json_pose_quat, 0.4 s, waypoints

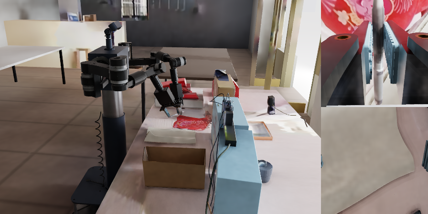R 431 -94 161, 42 25 -87, 89 -32 34, 82. L 450 106 109, 16 -5 -99, 58 -80 14, 10. Camera 522 -1835 852, -10 93 -34, 99 11 0
{"right": {"position": [0.431, -0.094, 0.161], "rotation": [0.028, 0.773, 0.582, 0.251], "gripper": 0.082}, "left": {"position": [0.450, 0.106, 0.109], "rotation": [0.049, 0.946, 0.312, 0.069], "gripper": 0.010}}

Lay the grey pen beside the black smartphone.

{"right": {"position": [0.433, -0.096, 0.160], "rotation": [0.029, 0.776, 0.579, 0.249], "gripper": 0.084}, "left": {"position": [0.468, 0.001, 0.126], "rotation": [0.120, 0.850, 0.505, 0.089], "gripper": 0.008}}
